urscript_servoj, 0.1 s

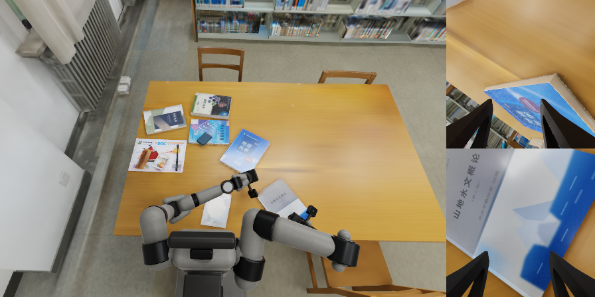R joints -28 113 -83 -119 110 -8 -8, 204 -426 72, 52 5 -85, -48 -81 -34, 56. L joints -21 2 -63 -89 -93 -1 -55, 448 -223 72, 53 -40 -75, -12 84 -53, 46. Camera -117 -45 1287, 52 -1 -85, 2 -100 2
servoj([-0.4969, 1.9642, -1.4437, -2.0777, 1.9273, -0.1397, -0.1362]) # right
rq_move(96) # right
servoj([-0.3603, 0.0273, -1.0950, -1.5548, -1.6204, -0.0260, -0.9567]) # left
rq_move(125) # left

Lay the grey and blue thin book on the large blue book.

servoj([-0.4975, 1.9338, -1.3622, -1.9998, 1.8259, -0.0437, -0.2333]) # right
rq_move(98) # right
servoj([-0.3041, -0.0019, -1.1740, -1.6053, -1.6873, 0.1027, -1.0610]) # left
